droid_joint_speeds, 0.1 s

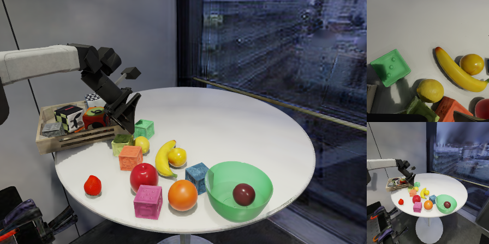R joints 18 133 129 -61 29 20, 505 88 90, 49 -35 -80, -22 -94 27, 74. Camera 182 -478 455, 62 62 -48, 70 -71 0

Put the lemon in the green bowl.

[-0.01, 0.08, 0.01, 0.08, 0.04, -0.04, 0.00]
